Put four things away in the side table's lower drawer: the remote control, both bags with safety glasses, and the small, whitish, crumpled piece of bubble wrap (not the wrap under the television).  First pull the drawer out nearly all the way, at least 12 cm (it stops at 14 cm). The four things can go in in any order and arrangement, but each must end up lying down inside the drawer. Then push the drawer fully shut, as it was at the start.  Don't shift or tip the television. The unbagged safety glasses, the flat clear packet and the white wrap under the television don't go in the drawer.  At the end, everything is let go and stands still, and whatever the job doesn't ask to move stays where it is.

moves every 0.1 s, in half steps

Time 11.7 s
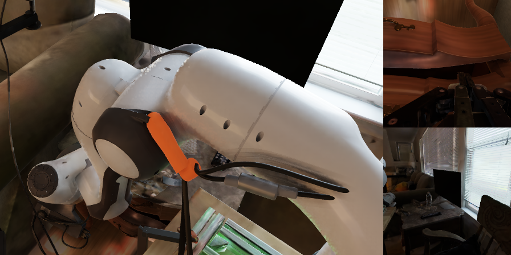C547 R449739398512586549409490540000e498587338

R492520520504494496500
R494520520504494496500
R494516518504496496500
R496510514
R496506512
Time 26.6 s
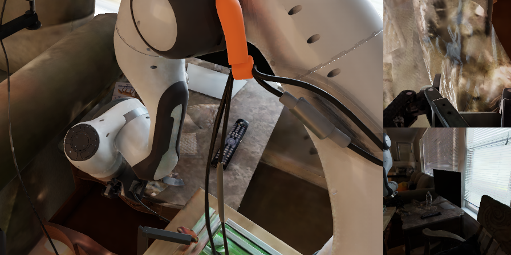C547 R476709392516590541470544415056e512548349

R498504496
R498504496
R498502496
hold
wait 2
R492500494500504500500
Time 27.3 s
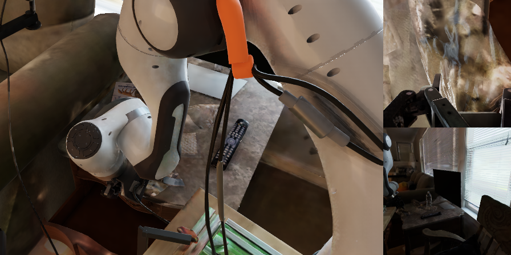C547 R475710392515591540468542415056e512549349

R486500492500512500500
R482500490500518498500
R482502488500522498500
R490502492500516496500
R498502496502510494500
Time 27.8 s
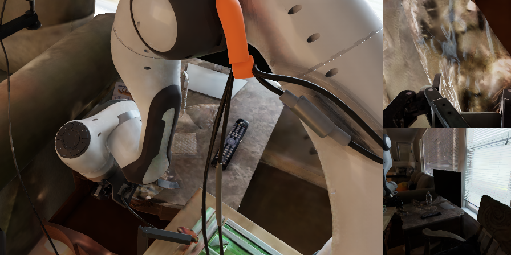C547 R471710390516591538460541418056e511549348

R504500498510508490524
R506500496520506486524
R504502492530504480525
R498502488538502477516
R496502494544500475510
